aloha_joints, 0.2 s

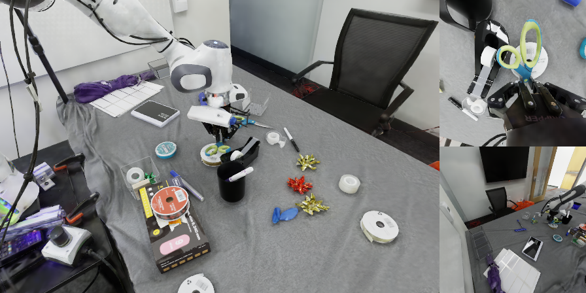R joints 5 45 -19 -100 20 141 -55, 638 -137 41, -2 -1 -100, -49 87 0, 21. Camera 272 -725 628, 39 64 -66, 82 -56 -6
[0.095, 0.788, -0.329, -1.748, 0.353, 2.460, -0.968, 0.24]

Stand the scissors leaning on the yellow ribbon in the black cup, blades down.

[0.157, 0.693, -0.408, -1.726, 0.221, 2.282, -0.923, 0.00]
